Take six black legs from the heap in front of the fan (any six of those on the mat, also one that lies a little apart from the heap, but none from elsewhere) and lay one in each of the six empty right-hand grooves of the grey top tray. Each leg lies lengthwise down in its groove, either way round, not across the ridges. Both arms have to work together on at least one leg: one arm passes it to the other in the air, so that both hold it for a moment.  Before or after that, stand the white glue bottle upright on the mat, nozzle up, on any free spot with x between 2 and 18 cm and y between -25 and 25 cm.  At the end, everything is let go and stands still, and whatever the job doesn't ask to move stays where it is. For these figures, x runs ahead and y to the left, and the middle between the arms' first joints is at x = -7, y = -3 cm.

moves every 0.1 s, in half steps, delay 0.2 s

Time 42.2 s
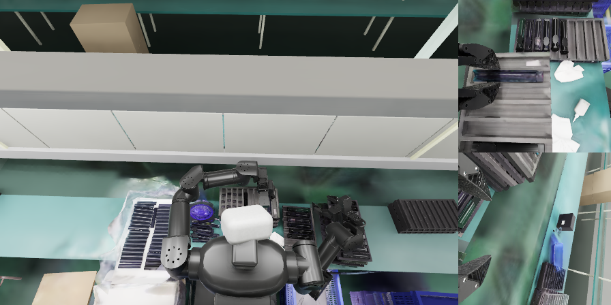C557 R624794363470559575592499538092e586788264 L556799365526596493404526505021e456730349

L496506497
L496506497
L496506497
L496506499
L498506500
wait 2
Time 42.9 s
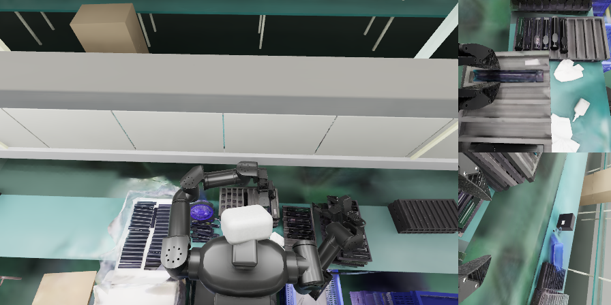C557 R624794363470559575592499538092e586788264 L556800364525597493403526505021e457730349

hold
hold
L500500502500500500514
L500500500500500500513
L500500500500500500511
hold
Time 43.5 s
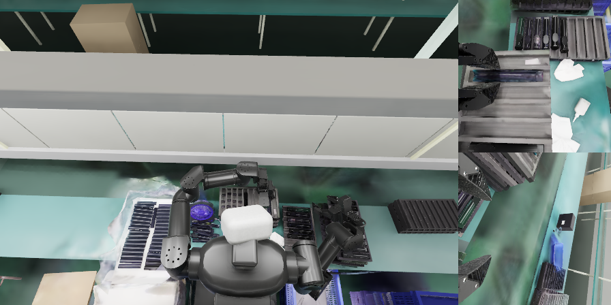C557 R624794363470559575592499538092e586788264 L556801365525597493403525505028e456730349

hold
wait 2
L498488498
L497476495
L494466497
L498464500
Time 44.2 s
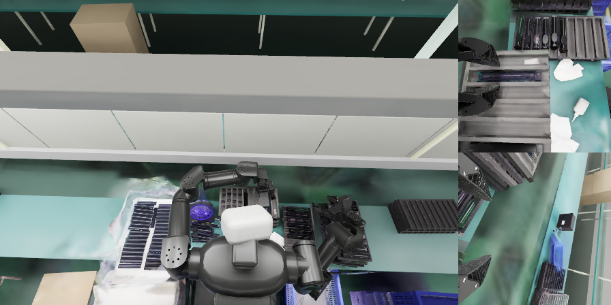C557 R624794363470559575592499538092e586788264 L555800363524597493403525505032e456730349

L500474502
L502484502
L502490502
L502490502
L501490504
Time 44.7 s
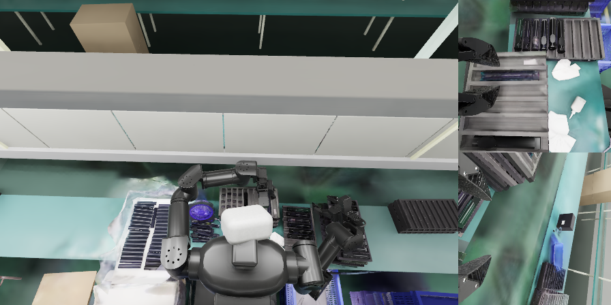C557 R624794363470559575592499538092e586788264 L555796363524597493403525505032e455729349

L501494504
L502496502
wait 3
L496500499e496500499
L484498500498496500500e482498500
L466496499496490499500e460496501
L445496501496484499500e440494498
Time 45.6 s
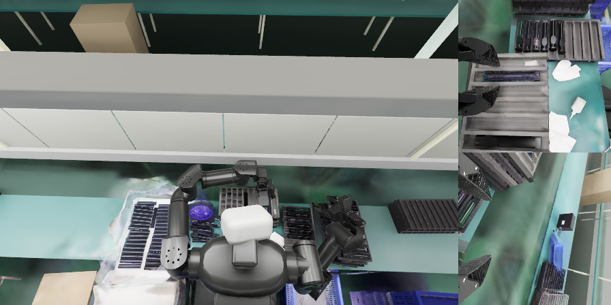C557 R624794363470559575592499538092e586788264 L554795363525596493403526504032e451728349

L430496495494480499500e422492493
L415498486492478501500e409488488
L402500479490476501500e398486480
L393500467490472503500e391486469
L387502456490470503500e389486459
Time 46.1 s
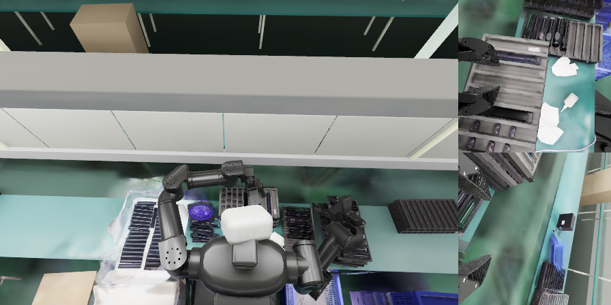C557 R624794363470559575592499538092e586788264 L537792362528596491405527484032e434726346

L387500442488472502500e388484448
L386502434487470504500e393484439
L391500427487470504500e400484432
L398500420487472504500e409486427
L408502419489474505500e421488427
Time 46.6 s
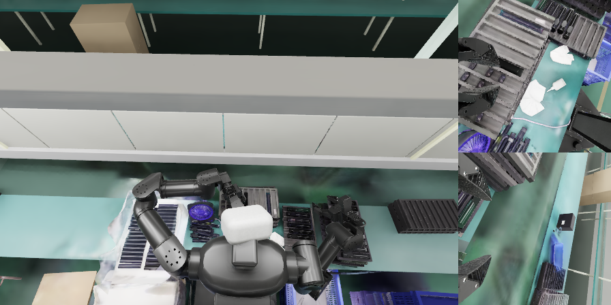C557 R624794363470559575592499538092e586788264 L509791349529595489413521456032e408722334

L422502419489476505500e433490428
L434502422489480505500e446492434
L448502434493484505500e459494444
L463502448495488503500e471496458
L478502467496494501500e483498474
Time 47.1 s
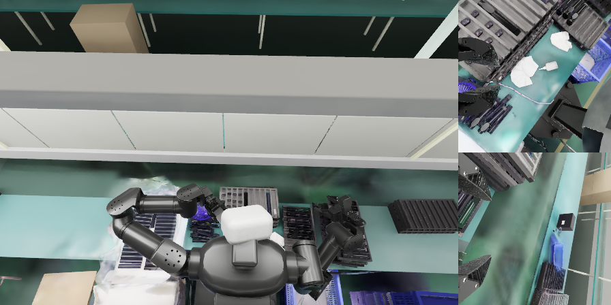C557 R624794363470559575592499538092e586788264 L491790331527595488423514438032e392719318

L490504485e493500489
L497504494
L497504494
L497504494
L499504496
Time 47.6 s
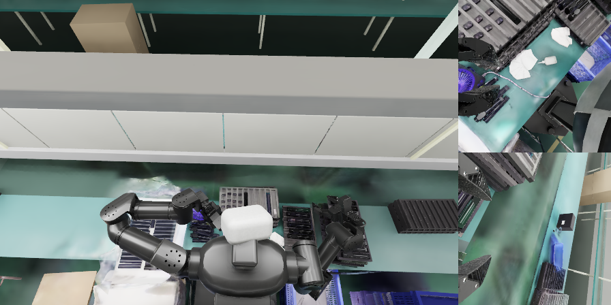C557 R624794363470559575592499538092e586788264 L488790327527595487425513436032e389719314

L499504496
L499504496
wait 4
L495512505498492500500e497506494
L479548517495474495500e484520470
L450598527491454495500e470532437
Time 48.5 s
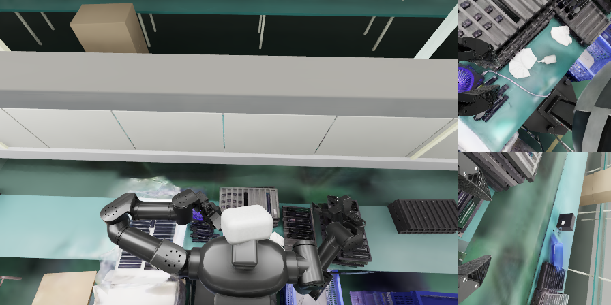C557 R624794363470559575592499538092e586788264 L488791327527595487426513434032e388720310

L403646517488438502500e462534410
L352676488486432512500e462522392
L314684446487434522500e467504385
L298664414488444531500e476486396
L320622399488460531500e485476419
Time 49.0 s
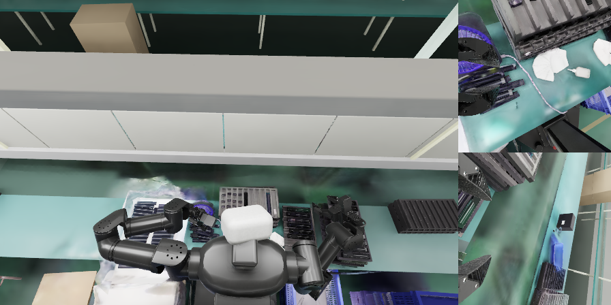C557 R624794363470559575592499538092e586788264 L462825331528596499467508406032e381724293

L378570421491478521500e493480449
L447530458495490509500e497490477
L487508488
hold
hold
